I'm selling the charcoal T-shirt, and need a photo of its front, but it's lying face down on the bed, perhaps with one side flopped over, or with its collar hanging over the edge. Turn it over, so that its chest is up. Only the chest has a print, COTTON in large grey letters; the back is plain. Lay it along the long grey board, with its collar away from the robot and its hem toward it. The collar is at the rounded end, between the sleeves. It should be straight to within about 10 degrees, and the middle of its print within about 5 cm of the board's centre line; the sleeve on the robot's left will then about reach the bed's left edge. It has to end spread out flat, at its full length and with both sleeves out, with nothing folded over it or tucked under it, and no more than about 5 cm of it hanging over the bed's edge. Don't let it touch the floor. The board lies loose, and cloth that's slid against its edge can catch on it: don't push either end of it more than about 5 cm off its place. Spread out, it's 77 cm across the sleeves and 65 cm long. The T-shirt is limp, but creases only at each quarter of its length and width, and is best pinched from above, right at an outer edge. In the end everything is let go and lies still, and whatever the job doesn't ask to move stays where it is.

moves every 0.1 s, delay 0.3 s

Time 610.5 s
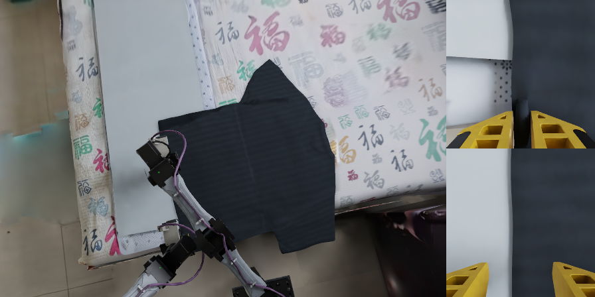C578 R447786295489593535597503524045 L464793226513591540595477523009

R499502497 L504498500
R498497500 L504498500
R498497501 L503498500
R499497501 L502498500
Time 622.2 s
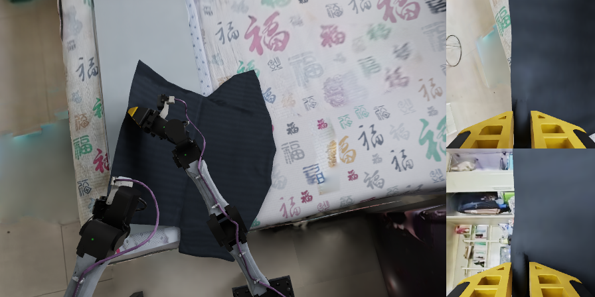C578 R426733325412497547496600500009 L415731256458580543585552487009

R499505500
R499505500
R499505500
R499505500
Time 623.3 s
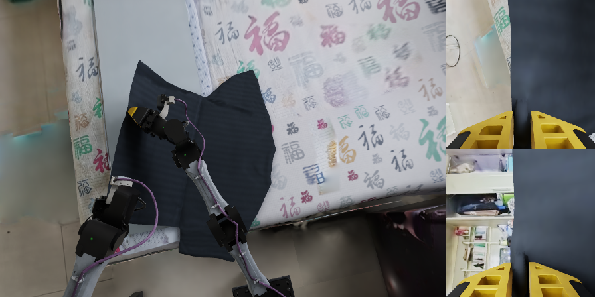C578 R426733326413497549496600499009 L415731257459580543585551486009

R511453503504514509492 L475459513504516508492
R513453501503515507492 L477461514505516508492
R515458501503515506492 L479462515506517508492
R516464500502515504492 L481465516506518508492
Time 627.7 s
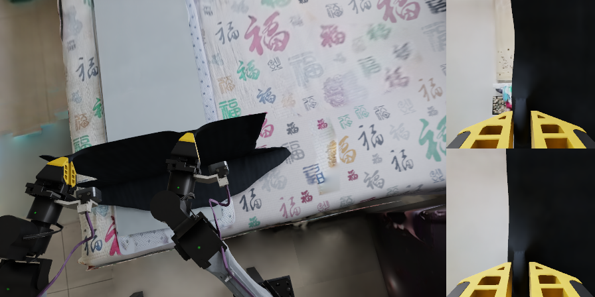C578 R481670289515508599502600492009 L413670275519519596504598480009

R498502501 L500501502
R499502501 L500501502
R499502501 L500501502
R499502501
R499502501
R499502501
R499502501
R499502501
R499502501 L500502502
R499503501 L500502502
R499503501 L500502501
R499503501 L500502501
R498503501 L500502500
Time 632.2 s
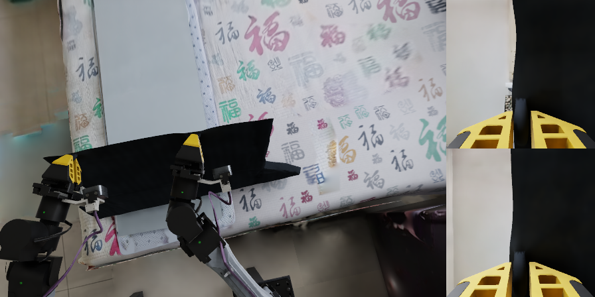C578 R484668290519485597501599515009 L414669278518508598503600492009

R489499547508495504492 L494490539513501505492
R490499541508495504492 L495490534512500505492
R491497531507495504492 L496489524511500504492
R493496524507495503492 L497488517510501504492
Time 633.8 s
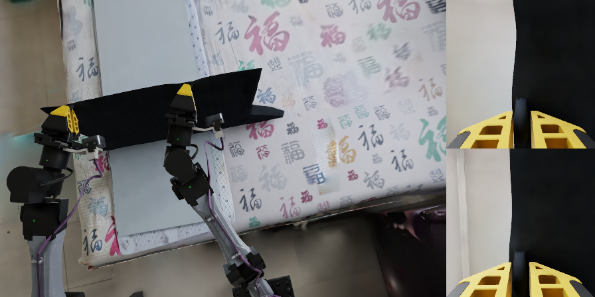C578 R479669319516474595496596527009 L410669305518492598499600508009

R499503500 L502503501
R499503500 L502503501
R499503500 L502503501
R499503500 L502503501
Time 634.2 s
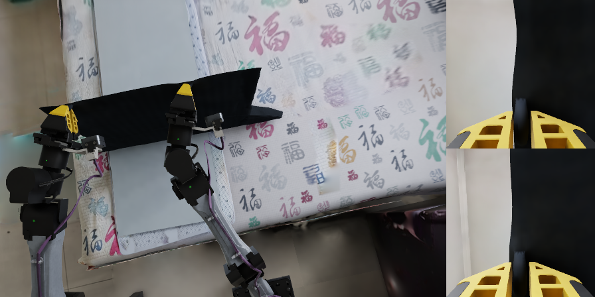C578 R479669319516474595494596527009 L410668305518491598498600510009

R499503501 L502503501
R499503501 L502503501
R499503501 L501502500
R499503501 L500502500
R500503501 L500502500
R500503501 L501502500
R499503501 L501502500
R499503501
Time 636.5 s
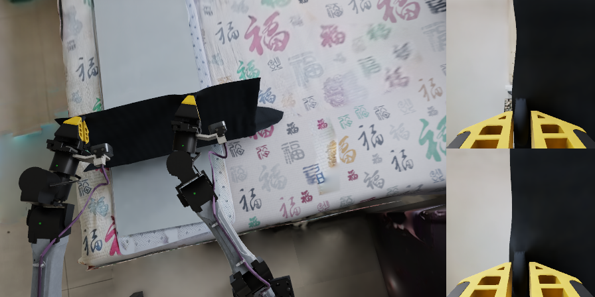C578 R481682315513491599499600509009 L412683301518507598503600492009

R520524452483503497492 L515521454489499499492
R520525452483503497492 L514522454488499499492
R519523452484502498492 L514520454489499499492
R520522452484502497492 L514519454489499499492
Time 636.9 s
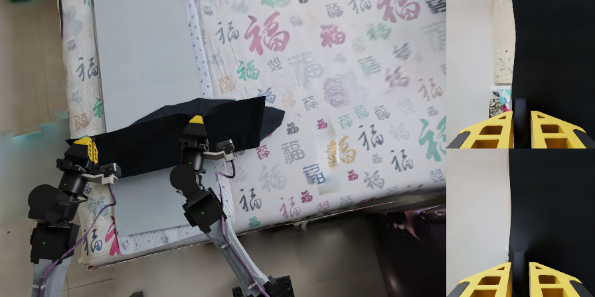C578 R485690304513508599503600492009 L417691290519518596505598481009

R519522452484502497492 L513520454489499498492
R519522453485502497492 L513520456489499498492
R518523454485502497492 L513522456489500498492
R518523454485502497492 L513522457488500498492
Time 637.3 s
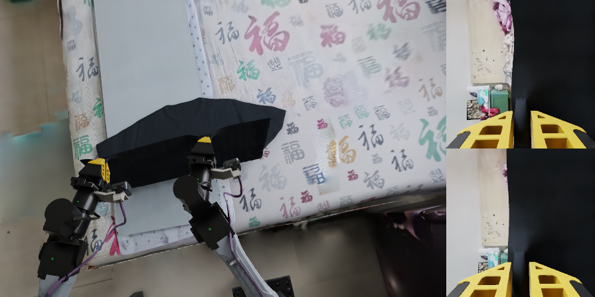C578 R490702293514526595507596472009 L421702278519532593507594466009

R518523455484501497492 L513522458488500498492
R518523456484501497492 L512521458488500498492
R518523457483501497492 L513522459488500498492
R518524458482501496492 L513524459488501498492
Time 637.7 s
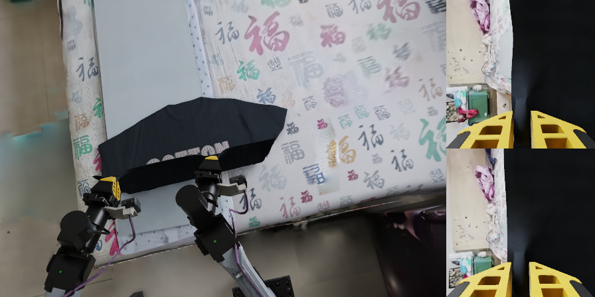C578 R494712283516541590510590457009 L425712269519543588510589455009

R518523460481501496492 L512523462488501499492
R517521461480500496492 L511522463489501499492
R517519462480500496492 L511519464490501499492
R518517463479501496492 L511519464490502499492
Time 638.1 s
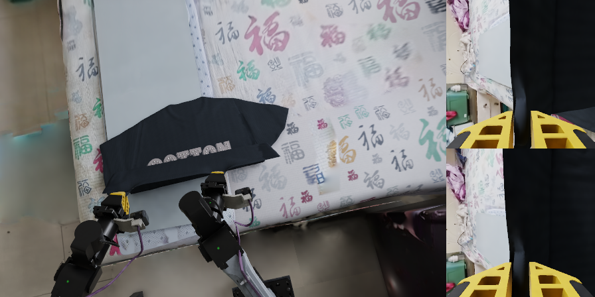C578 R499723272519558579513578439009 L430722258520554582514581443009

R518516464478501496492 L511518465490502499492
R518515466477501495492 L511518466490502499492
R517517466474501494492 L511520465490502499492
R516522464471500494492 L510524464489501500492
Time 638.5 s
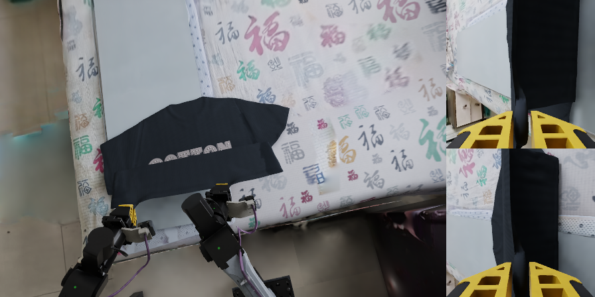C578 R503732263521573565516563424009 L434731249521563575516573434009

R518528458466500493492 L512529459487501499492
R520532453463500493492 L514532455485501499492
R522534449464499493492 L514535452484501498492
R523536446465499493492 L515536451483501498492
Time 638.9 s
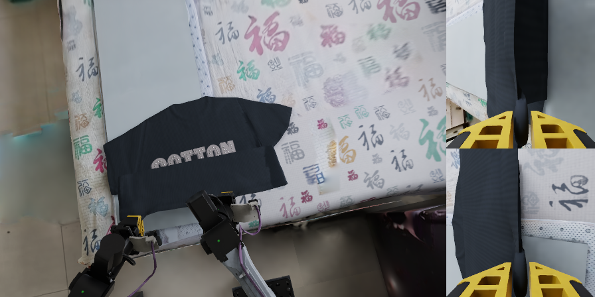C578 R507739255525586545518541411009 L438739241524570567517565426009

R524536444471499493492 L517535450483501497492
R525535444475499494492 L518534451482501497492
R525530448481499495492 L517531455483501496492
R524524454488499497492 L516527460484500496492
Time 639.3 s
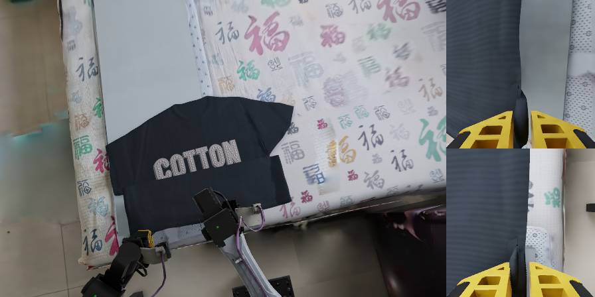C578 R512751244531594516520510402009 L444752229525580555518552416009

R521523462494499499492 L513530468484500496492
R518527468497498499492 L511535473483499497492
R514533478 L507542482482499497492
R510536486 L505545489482499497492
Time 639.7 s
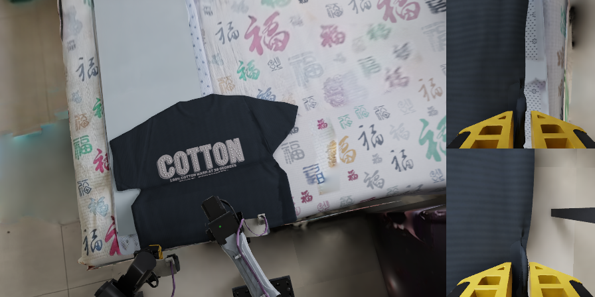C578 R518765231535594498519491402009 L450763215529587540519535408009

R507536494 L503543495483499497492
R505536499503499499492 L501541500484499496492
R504532501503499499492 L500535502487499496492
R504530502502499498492 L500530503489499496492
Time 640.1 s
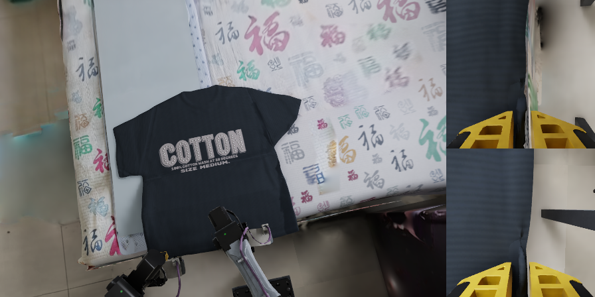C578 R522777223535594494519487403009 L454777208532592521519515403009

R504521502503499498492 L500522503492500497492
R504515502503499498492 L500516503494500498492
R504507501502500498492 L500508502497500498492
R504502500 L499503502
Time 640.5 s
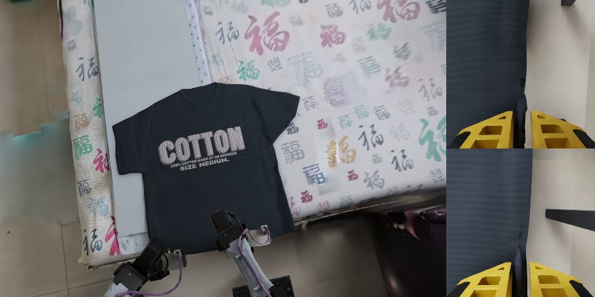C578 R522789222534594496520489403009 L454788208535594507521500402009

R504499499
R505498498
R505498498
R505498498
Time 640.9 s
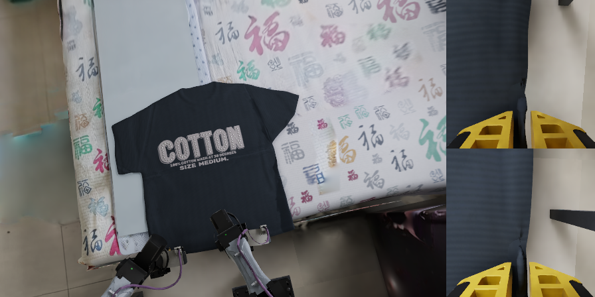C578 R522792223533594498521491403009 L454791208535593505522497402009

R504498498
R504498498
R504498498
R504498498
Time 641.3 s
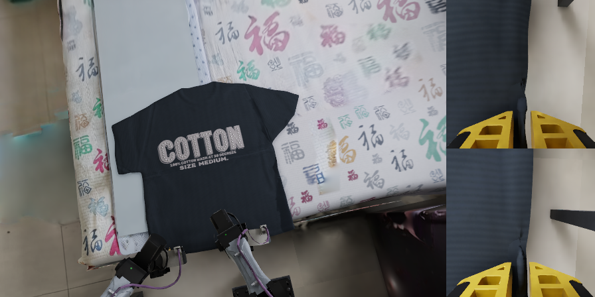C578 R522792223533594498521491403009 L454791209536593504522496402009

R504499497
R503499497
R503499497
R503499497499500499532
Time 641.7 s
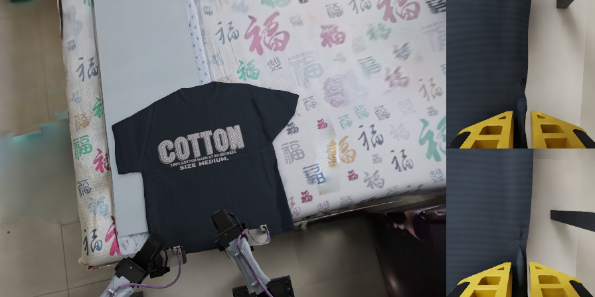C578 R522792223534594499521491403009 L454791209537593504521495402009

R503499497499500499533
R503499497499500499523
R502499498 L498501497
R502499499 L498501497
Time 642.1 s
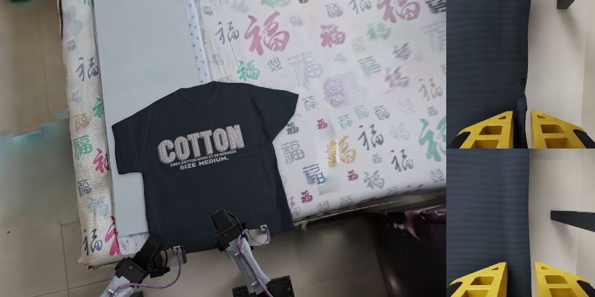C578 R522792223534594499521491403016 L454791209538593504521496402009

L498501497
R504474498 L498501497
R506449497 L498501497
R510439502505495501500 L478500500497501502492
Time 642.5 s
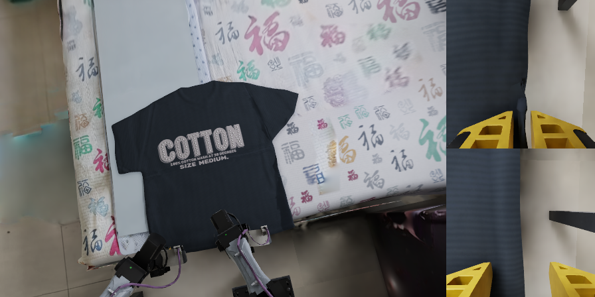C578 R523792223535594498519490402040 L454791209538592505521496402009

R512441508509492502500 L459499503496502502492
R518452507509488501500 L443498506496503501492
R520457508509487500500 L437497503495504501492
R517456513511486501505 L439495497495506500492
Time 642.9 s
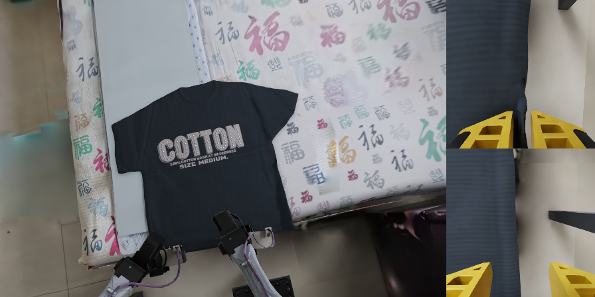C578 R525780223533594501519495402040 L452791210538592504521496402009

R515455516512485501505 L443494493495508499492
R514457518511486501500 L448494493496509498492
R513459518509488500500 L451495494496509498492
R512461517507490500500 L455496497497508498492
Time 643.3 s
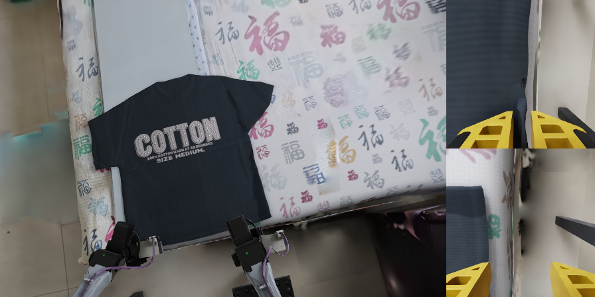C578 R531768223530595512525504403043 L431792215536593503524493403009

R510462517505491500500 L457499499497508498492
R505472514505492500500 L473498496497507498492
R500481512504493500500 L488497493497506498492
R497490510504494500500 L501495491497505498492
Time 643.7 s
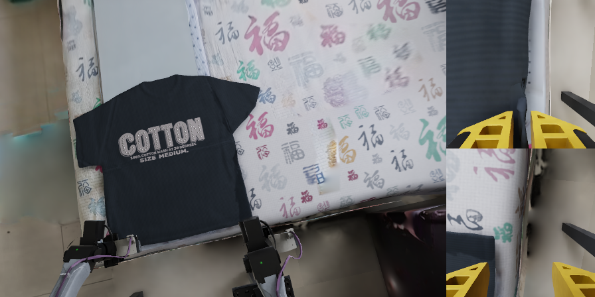C578 R537757226528594519531509405044 L414792216537593500522492403009

R496490510505495501500 L504495491497505498492
R496490512505496501500 L504495492497504498492
R496490512506496501500 L504495492497504498492
R496491512506497501500 L504496492497504498492
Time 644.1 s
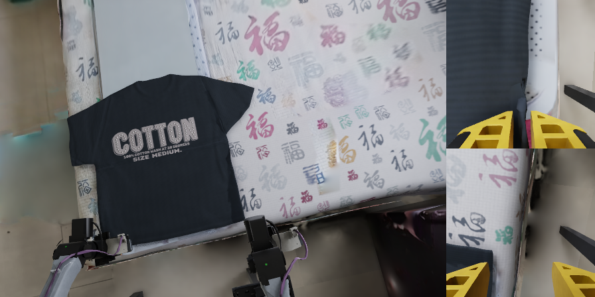C578 R538754226529594519534508406044 L408793217537593500520492402009

R497494510505498501500 L503497493498504498492
R497496508504499501500 L503498495499503499492
R498497507504500501500 L503498498
R498498506503500501500 L502499500
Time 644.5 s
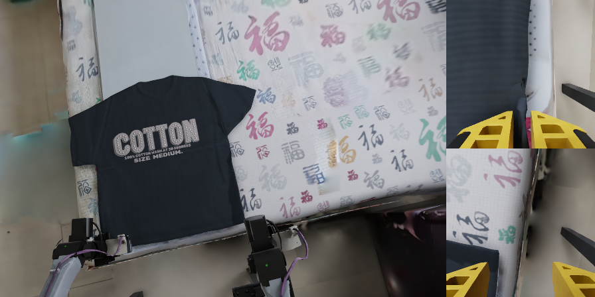C578 R538752227528594521536510407044 L408792216537593497518490402009

R499499504
R499499502
hold
hold
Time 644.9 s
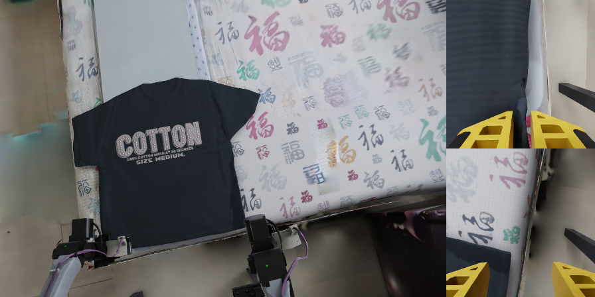C578 R538752229528593523537512408044 L408792215538592495516488402009

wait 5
L500499501501499500532
L500499501501499500532
L500500501501499500523
hold
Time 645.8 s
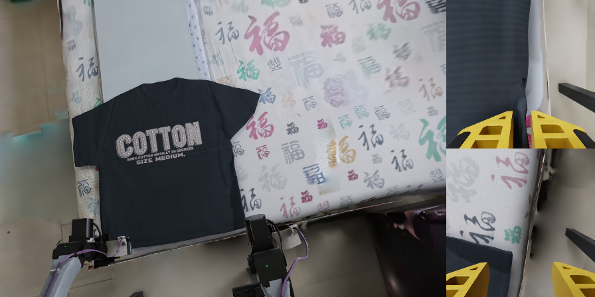C578 R538752229527593524537513408044 L409792215538592495516488402012

hold
hold
L498474496501497501505
L496448491502494501505
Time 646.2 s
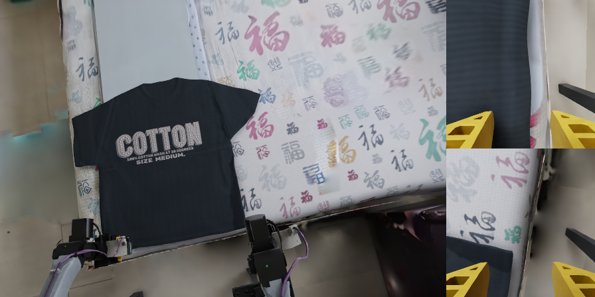C578 R537752229527593524537513408044 L409792215538592495516488402039

L492427482503488502500
L489419477502482503500
L484423468500476504500
L480429463497471504500
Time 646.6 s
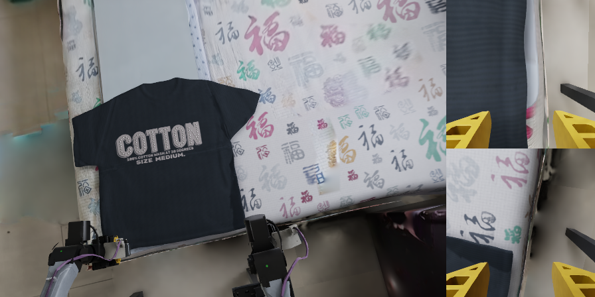C578 R537752229527593524537513408044 L409783214538593501518494402043

L483455470494477504500
L488480479492485503500
L492500487490491503500
L492505493492494503500
